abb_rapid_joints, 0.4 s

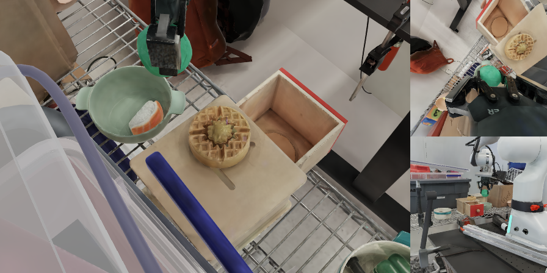R joints -10 45 -12 -86 12 134 21, 695 -243 159, 7 -1 -100, 74 68 5, 54. Camera 877 25 569, -29 -34 -89, -74 67 -1
MoveAbsJ [-10.2,44.9,-11.7,-85.7,11.9,133.7,21.5], vmax, fine, tool0;
g_MoveTo 53.8;

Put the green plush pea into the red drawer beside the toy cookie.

MoveAbsJ [-9.1,34.3,-7.8,-101.6,7.5,137.7,5.7], vmax, fine, tool0;
g_MoveTo 14.0;
